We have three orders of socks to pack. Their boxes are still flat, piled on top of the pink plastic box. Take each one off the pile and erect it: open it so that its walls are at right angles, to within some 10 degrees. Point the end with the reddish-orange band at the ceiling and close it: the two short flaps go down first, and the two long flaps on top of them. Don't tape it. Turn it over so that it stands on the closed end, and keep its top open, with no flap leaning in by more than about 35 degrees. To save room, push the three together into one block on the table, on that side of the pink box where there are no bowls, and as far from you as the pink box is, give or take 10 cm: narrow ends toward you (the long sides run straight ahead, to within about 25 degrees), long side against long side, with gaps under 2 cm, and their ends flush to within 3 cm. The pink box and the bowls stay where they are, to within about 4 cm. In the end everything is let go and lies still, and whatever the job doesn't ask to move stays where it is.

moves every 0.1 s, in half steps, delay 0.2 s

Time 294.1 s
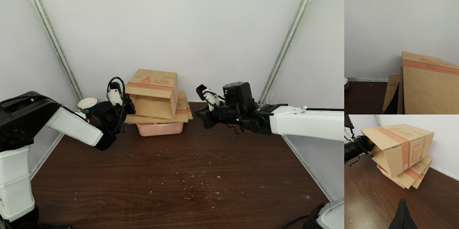C540 R524599369440547564573499568000 L450595400509483598599487489002

L498482496
L498484496
L498490496
hold
hold
hold
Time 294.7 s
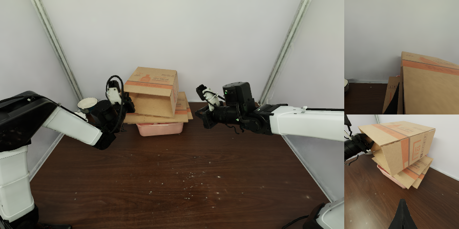C540 R524599369440547564573499568000 L450592400509482598598486489002

hold
R526500491 L519494477
R551500481 L536484456500496498499
R575500472 L552476435498494498499
R565486474 L547478443
R565478474 L539482444494492498499
R562486468 L529492446490488501499
R576500462 L535496438486484503499
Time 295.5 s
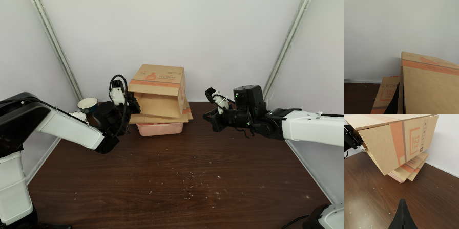C540 R533599366441548565574499567000 L458586392510479597598483486002

R562500468 L535504448486490505499
R558498467 L533504446484490507499
R558500465498492500500 L527504446480488509499
R572508458496494500500 L532498432478486507499
R558504467498494500500 L531500444482490507499
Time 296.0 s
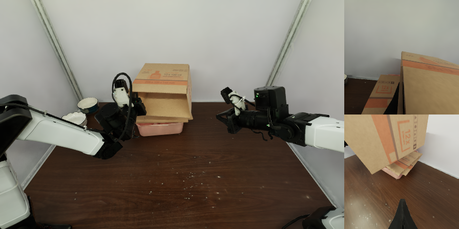C540 R544598362441546566575499567000 L465581381506481598598480491002

R520506457504484498500 L523500441480490507499
R485512449506474494500 L511502439476488507499
R471518440510468491500 L512498423474490507499
R475510449508474494500 L512496437480494503499
R473506449512472493500 L504500438474494505499
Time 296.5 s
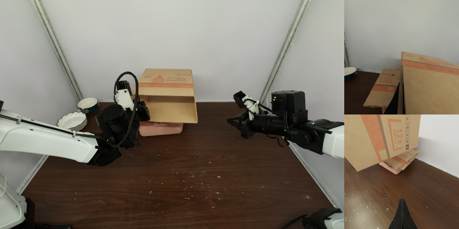C540 R552598357440546565572497569000 L469578368502490599598481496002

R473504447514472493500 L496508436464492508499
R469508442516468493500 L494510426461492510499
R462510430520464491500 L491500416455494511499
R458506424524458491500 L481508419447494513499
R451506419528454490500 L478522431439494521499
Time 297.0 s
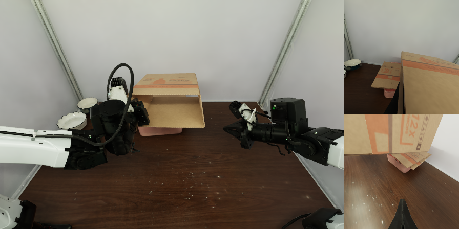C540 R547600348432545558560489579000 L471572354504503600597476497002

R451504419529452490500 L472526433431494524499
R467502442522466493500 L471524444427496524499
R482498467516478497500 L473526455421496524499
R495496486510490499500 L474544467415498527499
R498498492506494502500 L473560476413498529499
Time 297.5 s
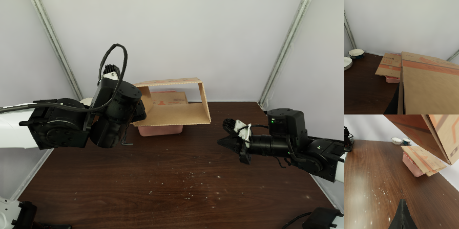C540 R539602335423544546538475589000 L472565347505525597596472502002

R498498492504494502500 L467576486414498531499
R498496494502496502500 L462588494418498531499
R498496494 L468596494424500530499
R498496496 L478590495427502526499
R500498496 L484586501431502522499
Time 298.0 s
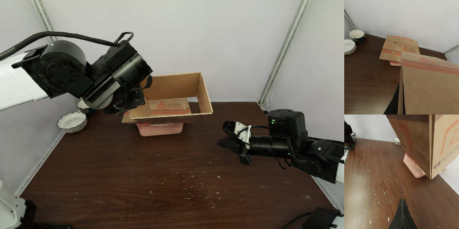C540 R539602334422543545536473589000 L471567347506562578597477511002

L486584505433502518499
L484588507435504518499
L486586505439506517499
L488576499449506517499
L490568495457506514499
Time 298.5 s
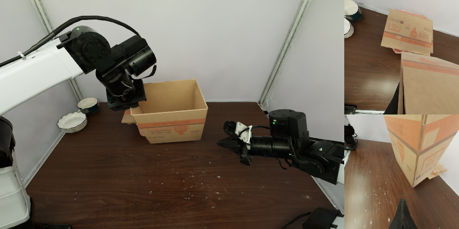C540 R539602334421542544535472589000 L470578353504585552597484519002

L489558491465506514499
L489552491471506512499
L490546493475506511499
L488544495479506511499
L488544497479504513499
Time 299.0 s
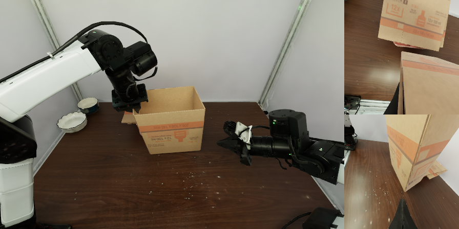C540 R539602334421542544535472589000 L470586355505593536597487521002

L490546497479504513499
L490548499479504513499
L490542495481504515499
L490532493485504513499
L489526489489504515499
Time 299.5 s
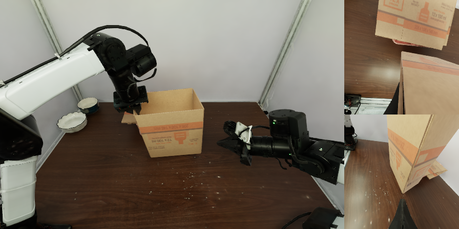C540 R539602334421542544535472589000 L470589357506595529597488521002

L487524489489504515499
L487524489489502515499
L487524489489502515499
L487524489491502515499
L487518489493502510499
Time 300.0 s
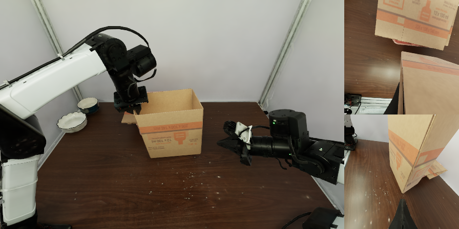C540 R539602334421542544535472589000 L470590357505596528597488521002

L490508493496502506499
L494502494
L496502496
hold
hold
